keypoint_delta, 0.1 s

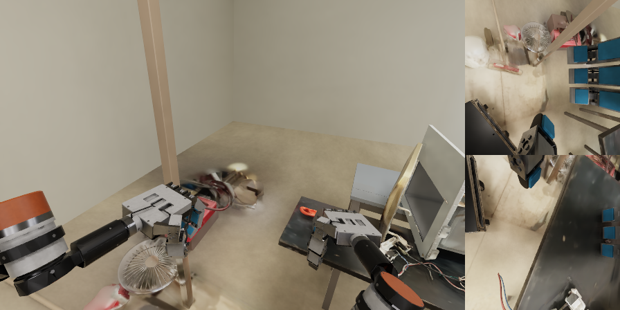R 264 536 463, -9 99 -14, -66 -16 -74, 128, tips -101 -38 148, -155 -189 135, -128 -209 131, -96 -224 130. L -124 448 418, -9 99 5, 4 -5 100, 40, tips -100 64 136, -101 119 137, -73 132 134, -43 140 126. Base. Camera 562, 0 43 90, 100 -1 0

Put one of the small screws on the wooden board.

R501499506496498494506501505t500499500i504505502m503504502r503505502 L500500500500500505500500496t500500500i501499500m500499500r500500500 B500500500
